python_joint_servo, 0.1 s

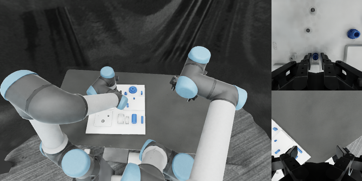R joints -204 -117 116 -90 -89 17, 332 -250 311, 1 1 -100, -66 -75 -1, 85. L joints -209 -76 127 -141 -90 -30, 455 148 36, 0 0 -100, 2 -100 0, 21. Camera -114 -31 1032, 54 2 -84, 4 -100 0
right.servo_j([-3.566, -2.037, 2.028, -1.567, -1.560, 0.300])
right.gripper.move(0.085)
left.servo_j([-3.655, -1.335, 2.223, -2.460, -1.573, -0.532])
left.gripper.move(0.021)

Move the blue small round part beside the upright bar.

left.servo_j([-3.654, -1.330, 2.227, -2.468, -1.572, -0.531])
